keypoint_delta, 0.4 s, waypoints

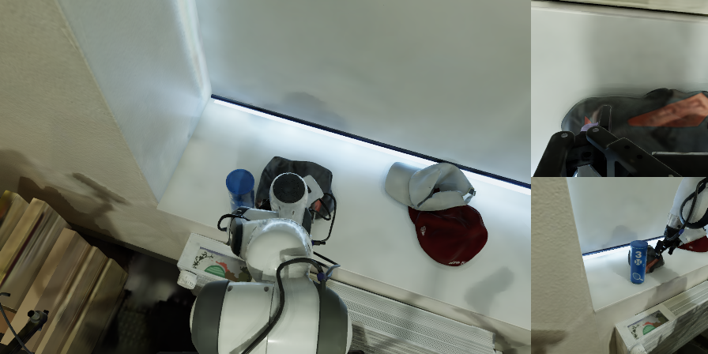R 76 1201 477, 4 98 19, -97 -1 23, 88. Camera 1311, 1 89 45, 100 -1 0

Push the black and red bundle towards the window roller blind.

R506564514496502501495499499
